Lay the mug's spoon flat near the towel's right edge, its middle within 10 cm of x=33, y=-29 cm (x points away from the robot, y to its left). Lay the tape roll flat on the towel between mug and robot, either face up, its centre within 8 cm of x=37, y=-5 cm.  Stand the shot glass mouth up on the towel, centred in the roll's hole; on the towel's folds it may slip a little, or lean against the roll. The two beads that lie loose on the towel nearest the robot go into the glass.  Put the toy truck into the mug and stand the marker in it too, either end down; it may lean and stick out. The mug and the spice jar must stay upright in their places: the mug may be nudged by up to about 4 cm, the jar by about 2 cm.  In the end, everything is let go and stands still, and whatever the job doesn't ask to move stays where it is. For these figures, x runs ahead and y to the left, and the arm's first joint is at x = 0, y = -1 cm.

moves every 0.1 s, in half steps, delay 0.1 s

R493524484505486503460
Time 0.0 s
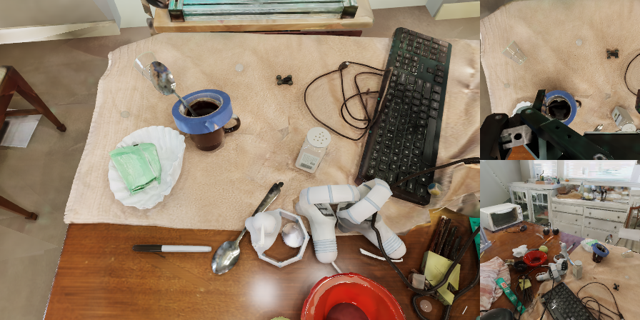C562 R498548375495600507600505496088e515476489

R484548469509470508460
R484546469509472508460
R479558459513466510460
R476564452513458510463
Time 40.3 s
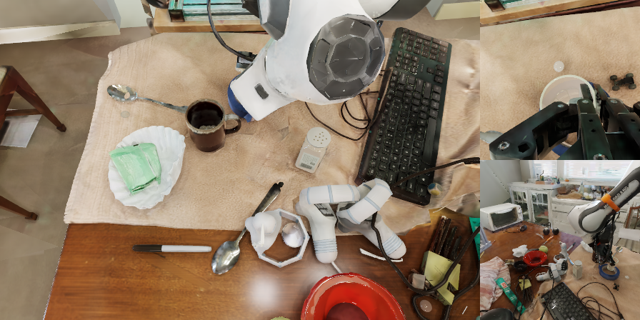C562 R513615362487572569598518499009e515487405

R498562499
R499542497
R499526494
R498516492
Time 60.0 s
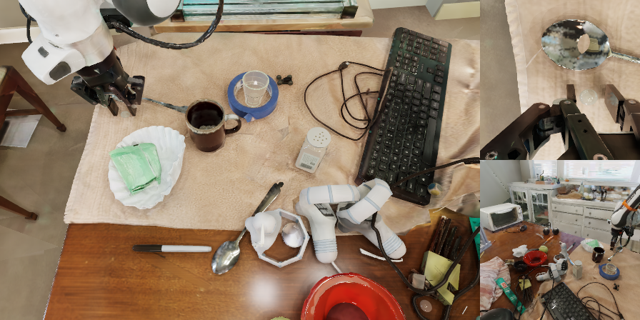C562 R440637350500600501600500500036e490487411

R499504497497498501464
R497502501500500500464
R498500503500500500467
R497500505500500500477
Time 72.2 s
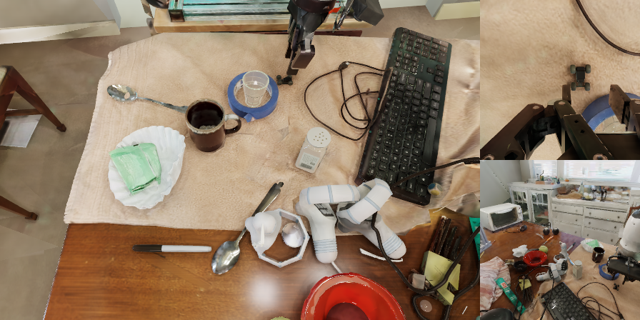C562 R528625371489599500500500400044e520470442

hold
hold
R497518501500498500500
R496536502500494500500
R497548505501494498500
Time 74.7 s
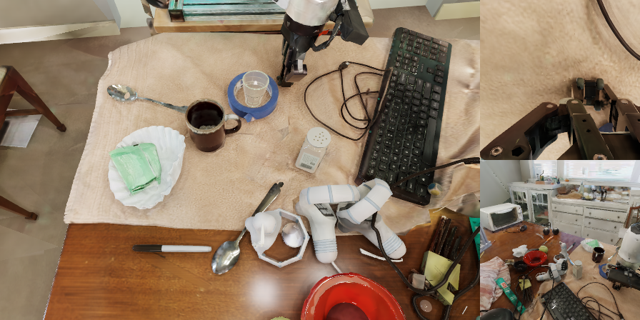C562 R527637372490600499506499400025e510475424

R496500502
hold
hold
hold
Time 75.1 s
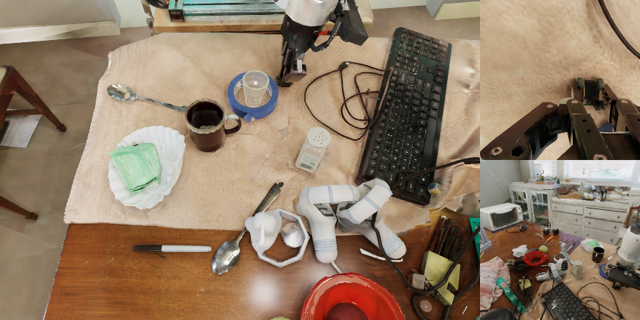C562 R526638372490599499506500400025e510475424

hold
hold
hold
R502470501
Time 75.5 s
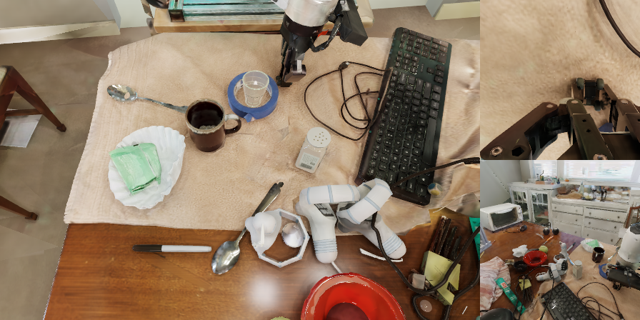C562 R526638372490599499506500400025e510475425

R502442501
R495408497497502501490
R479382496495502504490
R450366486492506505490e582464683
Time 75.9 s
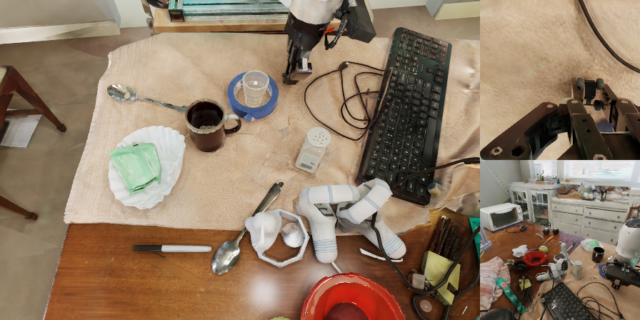C562 R529632371494600503504503400025e514473431

R432358472491508506490
R422382459491510504490
R418410449492510502490
R420438446496510500490
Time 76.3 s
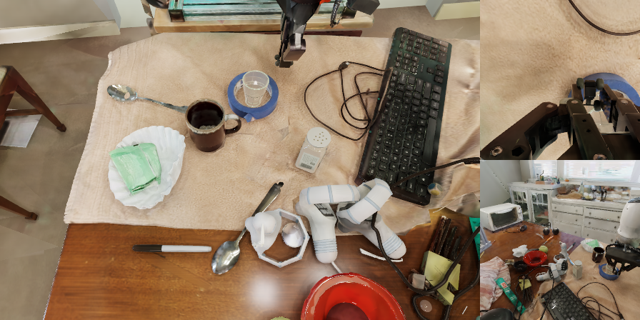C562 R522615366493600501500501400025e522469449

R421464442498512496490
R418478435499512497490
R416490431500512496490
R413498427502512497490
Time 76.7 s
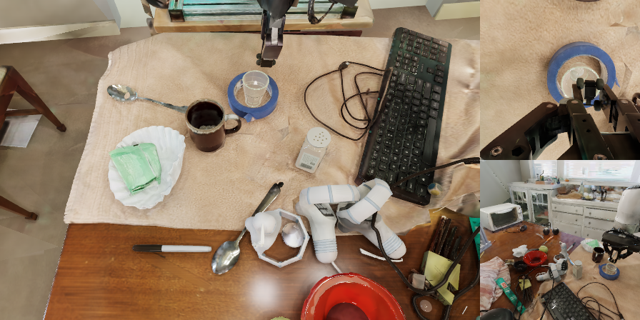C562 R512608358495600499495499400025e520469450

R410504425502510497490
R408506424501510498490
R406506423503510499490
R410506428503508499490
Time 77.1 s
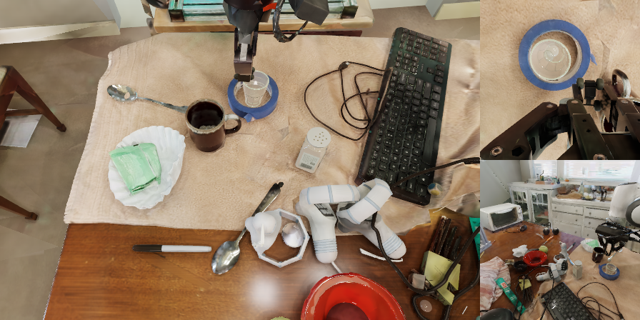C562 R502608349498600499489499401025e515470442

R417504432503508499490
R429504444503506499490
R440514456
R450522467501504503490
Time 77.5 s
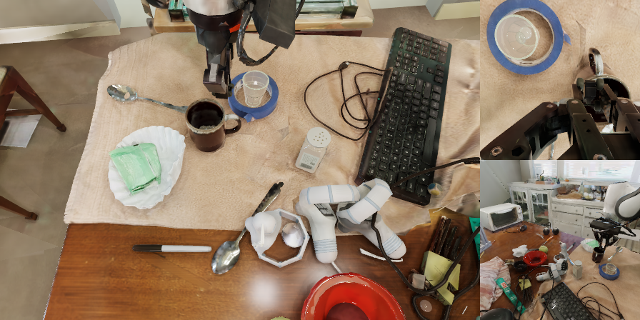C562 R493608340501600500485500401025e509472434

R456526475
R462526479
R462522479
R464518478498504503490
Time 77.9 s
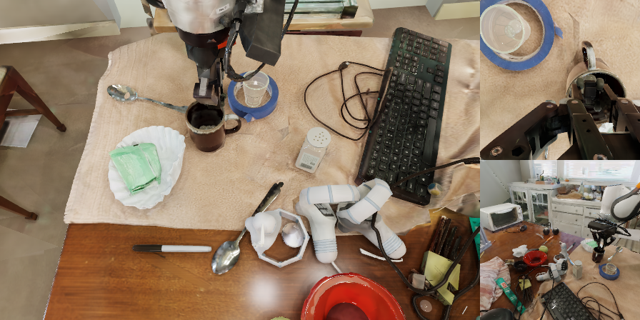C562 R490612338502600501485502401025e506474429

R464516478497504505490
R464516478497504505490
R464516478497504505490
R467512482494504506490
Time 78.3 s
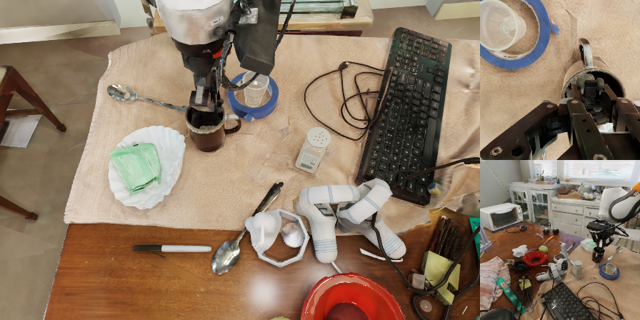C562 R489614337502600502485503401025e504475426

R468508483494504506490
R471504487494504506490
R472500488496504507490
R472500488496504507490
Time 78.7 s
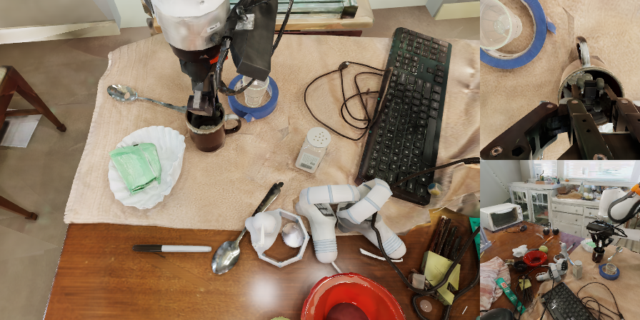C562 R488615336503600502484502401025e503476425

R474500489496504507490
R477502491497504505490
R487502494
R496502495
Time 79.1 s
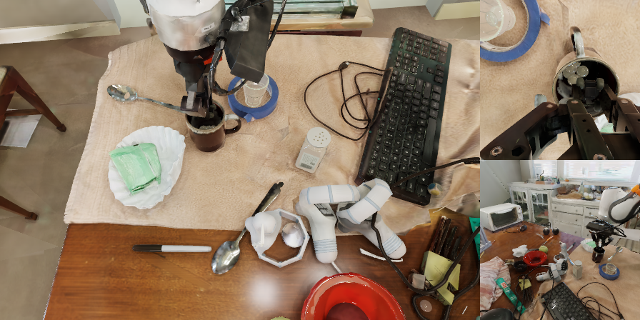C562 R485615335500600501483501401025e503476425

hold
hold
R504498500
R504498500
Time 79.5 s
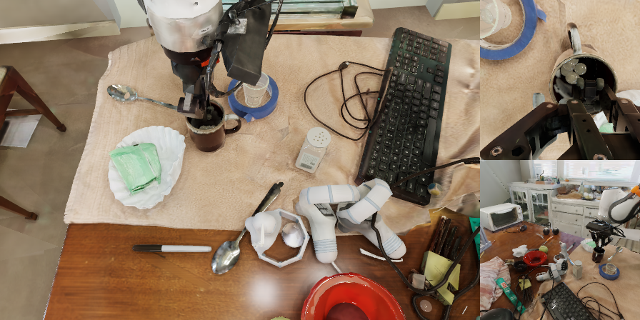C562 R485615334500600500482500402025e502476424

R504498500
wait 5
R499512502
R500526500
R498540499
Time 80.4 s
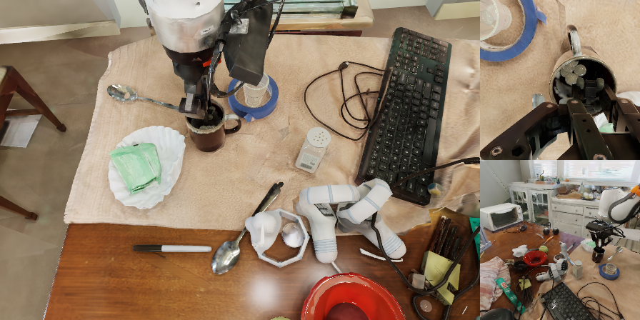C562 R485616334500600500482500402025e502476424

R498552499
R498556499
R496558500
R494542499
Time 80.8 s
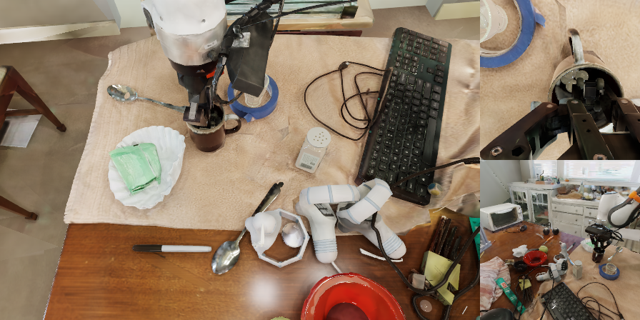C562 R486622334500600500483500402025e500478421

R492526497
R492512497500500500514
R492502497
R492500497
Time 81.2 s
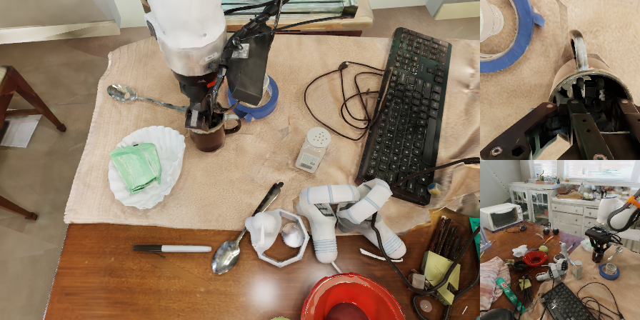C562 R486625334500600501482501402028e498480418

R492502497499498502496
R494454501499498502492
R494404501499498502492
R494382475501498503507
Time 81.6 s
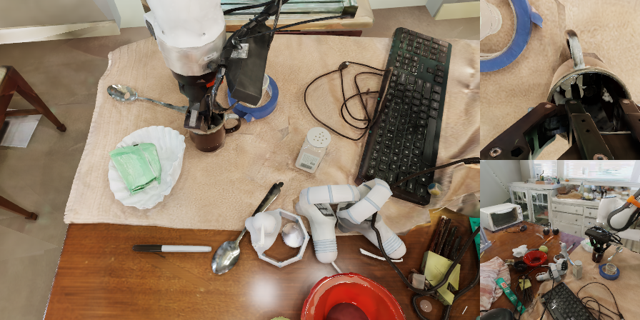C562 R485624333500600500482500402028e499479419

R497374448501494503506
R500408427502492504500
R502450417503492502500
R503486412505492503500
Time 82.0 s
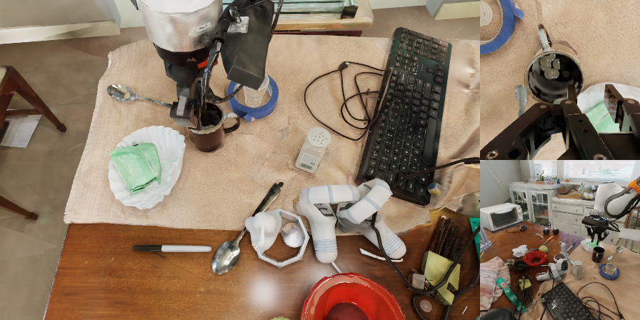C562 R483608325496600498484497401034e502477423

R501508430506494501500
R500516425508494503500
R497516418507494504500
R495512405509494505500
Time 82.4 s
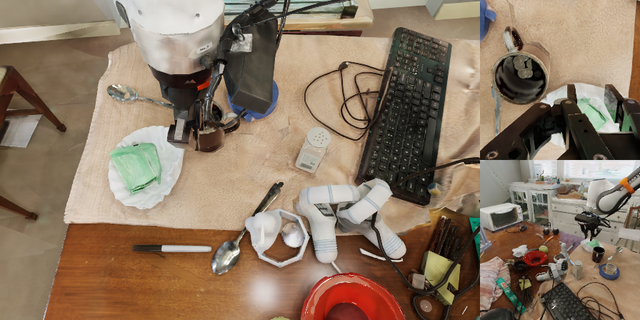C562 R483606314494600498487497401034e500480417

R496510422507496504500
R496514420507496504500
R493518416507496507500
R492520406506494509500
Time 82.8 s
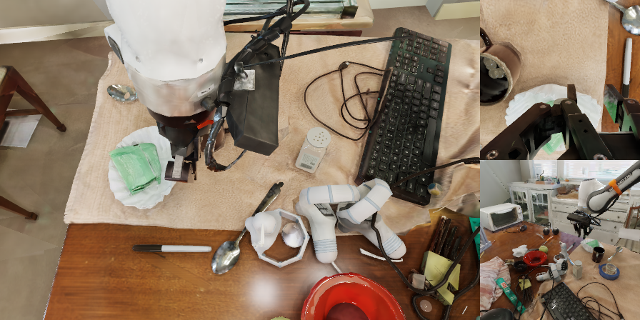C562 R483606302492600498490497401034e497486409

R495518421507496507500
R495538429507496507500
R494558433506494509500e512570427
R493570435505494510500e515576427
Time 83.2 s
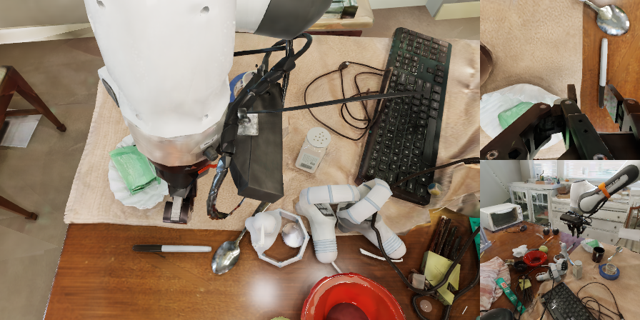C562 R482609290489599499492498400034e497494400

R496562446506494509500
R499560457505494508500
R497554467505496508500
R496548476503496507500
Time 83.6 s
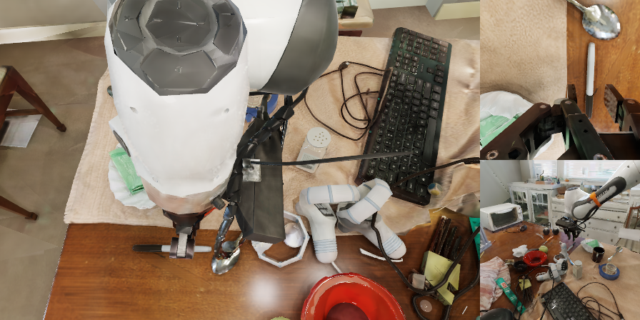C562 R481618284487599499495499400034e497502393

R495542481503496507500
R499536483501496506500
R499530483
R501526484
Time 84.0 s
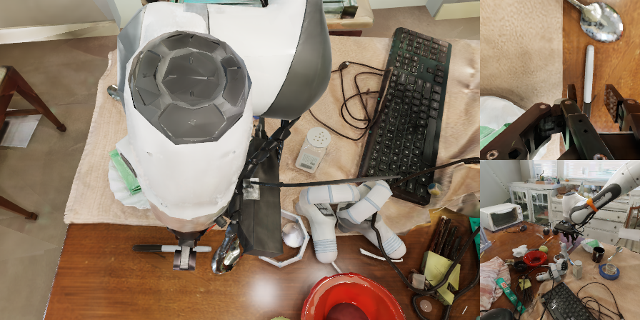C562 R481624282485599500496500400034e497507389

R501524484
R501524484501498506500
R500524486
R501520487
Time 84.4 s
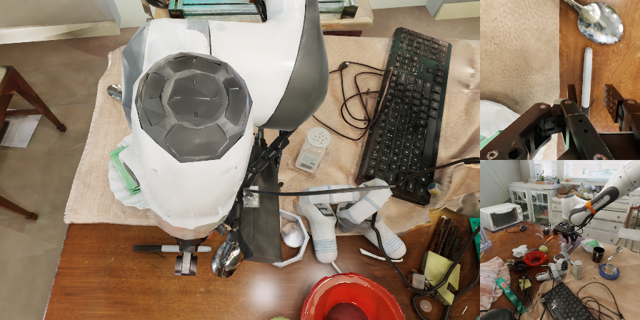C562 R481627281484599501497500400034e497509388

R502514489
R501510491
R500506493
R500504496
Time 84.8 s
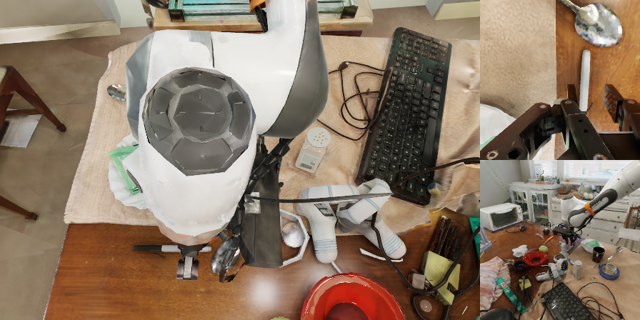C562 R481629280484599501497500400034e498511387

R502504497
R503504499
hold
hold
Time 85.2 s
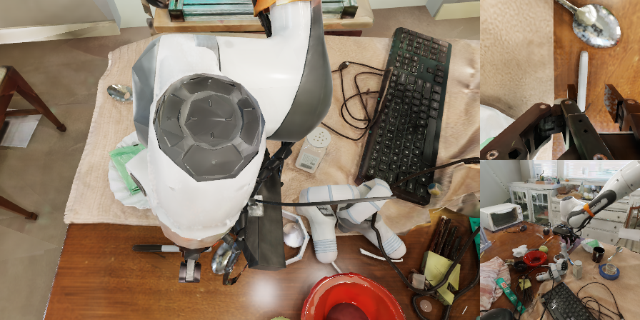C562 R481629279482598501498500400034e499511386

hold
hold
hold
hold
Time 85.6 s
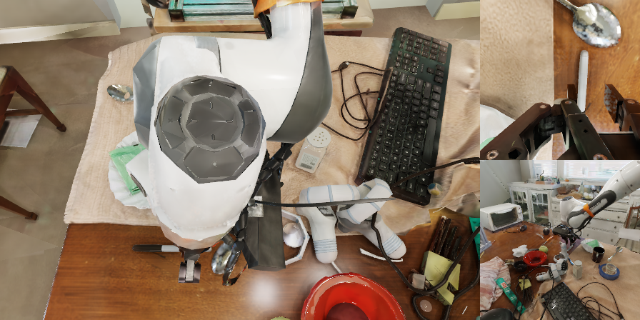C562 R481630279482598501497500400034e499512386

hold
R497516501
R494530501
R493540500
R490542496
R491538492
R492530490
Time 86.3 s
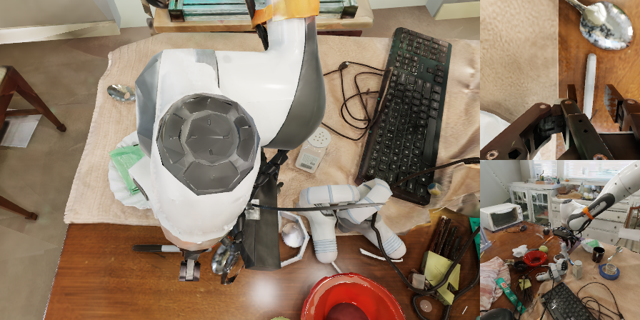C562 R480634281482598503497502400034e498514385

R495526490
R495518490
R495518490
R495518490
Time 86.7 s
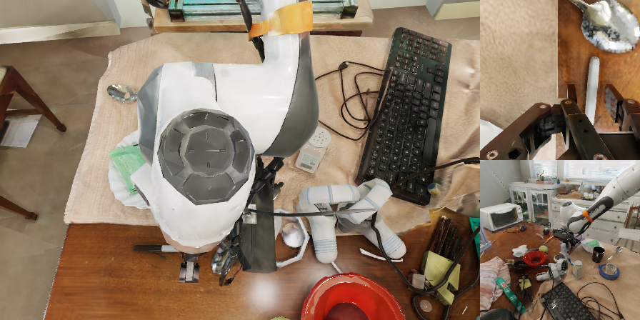C562 R479638280482598503497502400034e498516384

R495518490
R496514491
R498508492
R498504492
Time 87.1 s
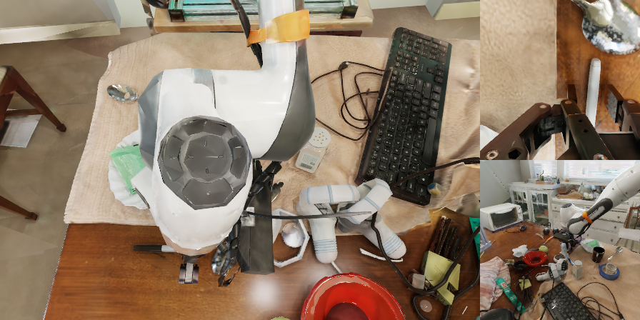C562 R479640280482598503497502400034e498518383

R498502492
R498502492496500500466
R499502494496500500466
R498502496498500499468
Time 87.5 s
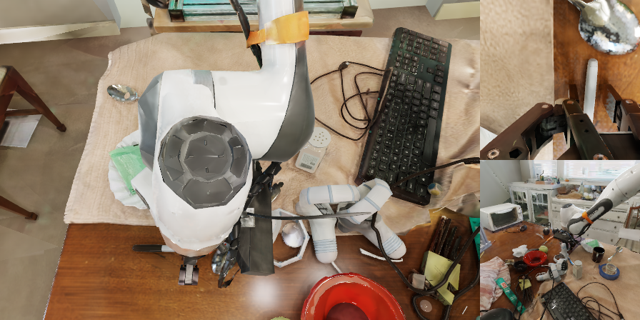C562 R479640279482598501497501400026e498518383

R498502499498500499479
R499502502500500500489
R499502502500500500490
R501502503500500500490
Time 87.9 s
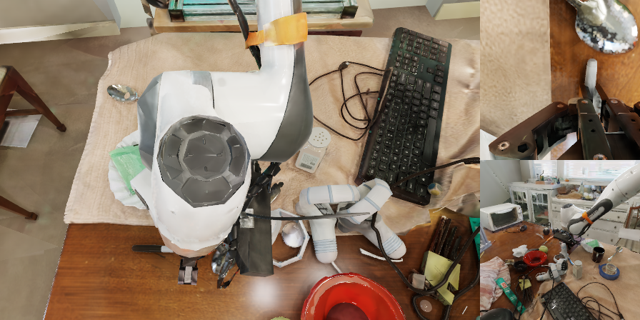C562 R479640279482598501497500400010e498518383

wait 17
R502470504
R505438503
R510404518500500488490
R517374534500500477490
R525362562503500462490
R529362586503498450490
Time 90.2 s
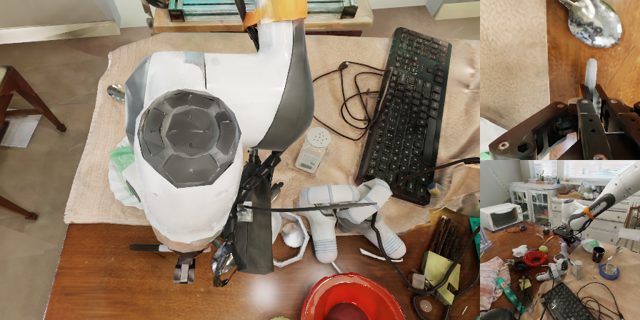C562 R479632279487599498496498400010e495513387

R533372605503496446490
R539382616503496443490
R545394624503494443490
R550400625503494443490
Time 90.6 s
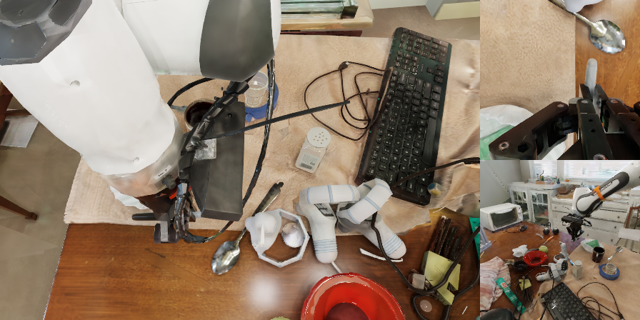C562 R482616289514599497494498400010e488500399

R550410620500494446490
R550418613498494450490
R544428596498494458490
R543430590498494458490
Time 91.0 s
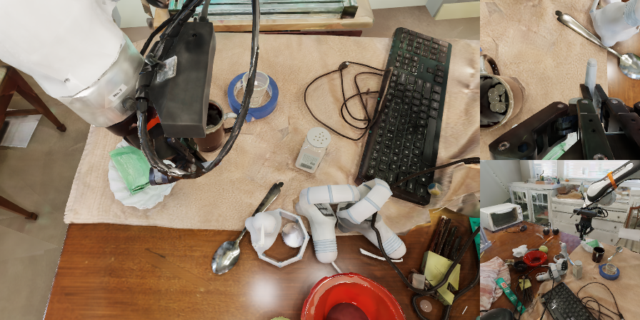C562 R487607305539592497494499400010e484490411

R545426587498494458490
R541428577496494460490e526456554
R540426579495496459490e528458553
R541422582494496456490
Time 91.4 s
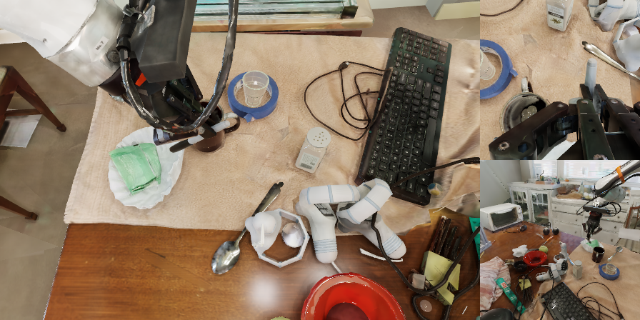C562 R491601317556583498495501400010e483485418

R536426574494496461490
R527462566493498465490
R522494559493498470490
R522510544492498474490
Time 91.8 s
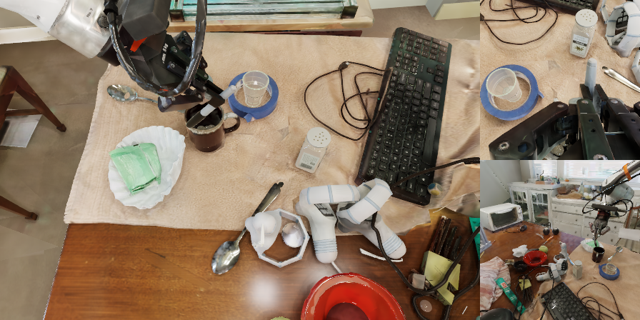C562 R494597328569572498495502400010e484483423

R514524535494496480490
R504524517492498486490
R498518499491500488490
R495514490491500492490
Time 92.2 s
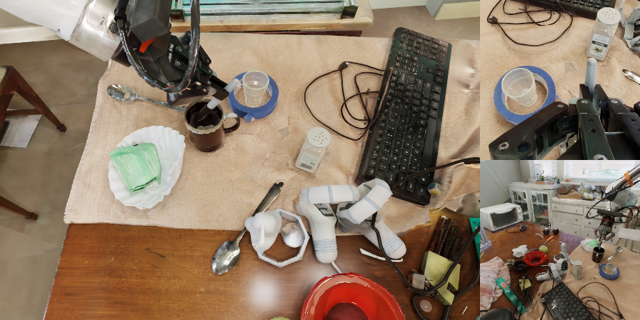C562 R495604336574567499496503400010e481484424

R494508487490500494490
R495504485491500495490
R495502485491500495490
R492500486493500496490
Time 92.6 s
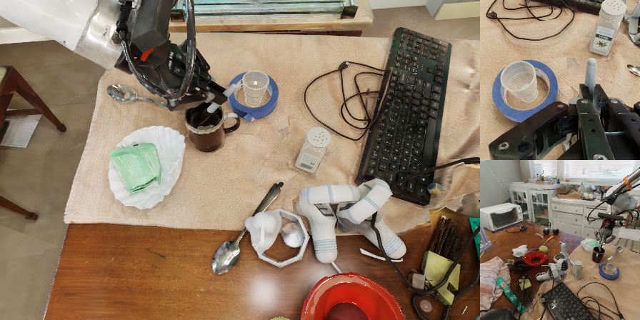C562 R495608337575566499496502400010e479485422

R492500486493500496490
R491502488492500497490
R492498486492498497490
R495492485492498497518
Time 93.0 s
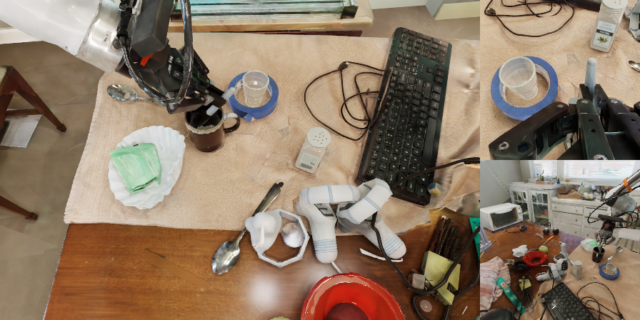C562 R494611337575566498495502400010e478486422

R495488485492498497518
R495486485492498497518
R495484485492498497509
R495484485492498497500
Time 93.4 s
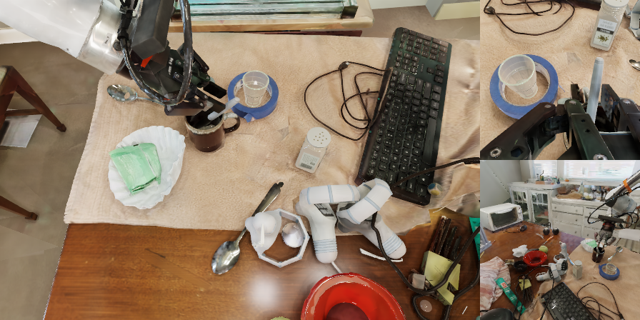C562 R494611337575566498496502400028e477487422

R495484485495500497500
R498484485
R500486488
R504488493
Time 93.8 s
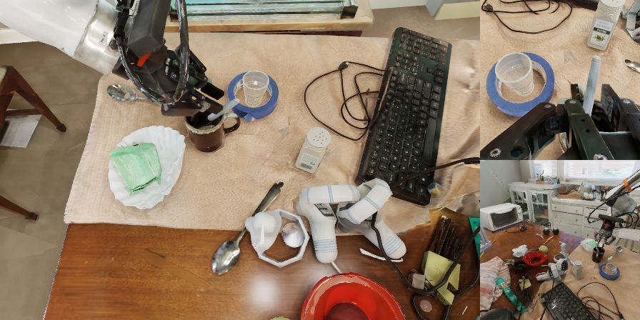C562 R493610336575566496496499400028e477487422

R506492499
R506496501
R503498502
hold
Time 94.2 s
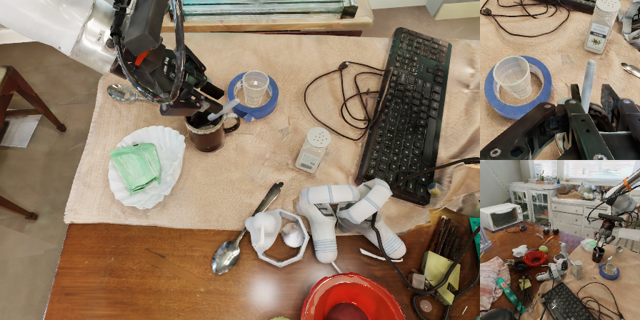C562 R493609335576565496496499400028e477487422

hold
hold
hold
hold
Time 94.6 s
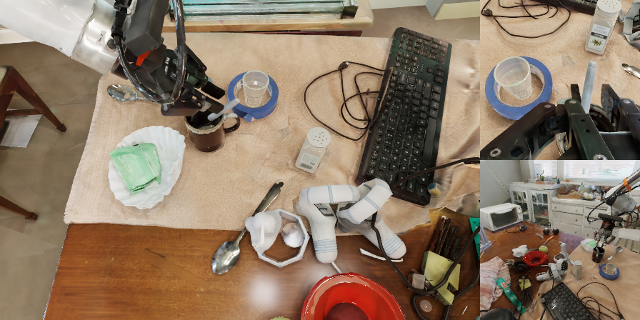C562 R493609335576564496496499400028e477487422

R473474502
R447448502
R441416504499500502540
R446394507501500503540
R466380509502500504540
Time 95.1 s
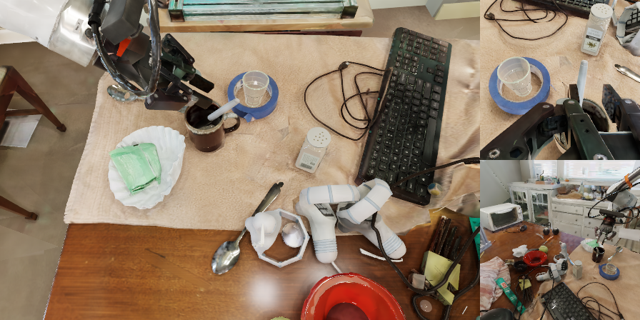C562 R488602334577563496496498400035e478486423

R481376512504500505540
R493412512504500505538
R498450511504502505528
R501484510503504502519
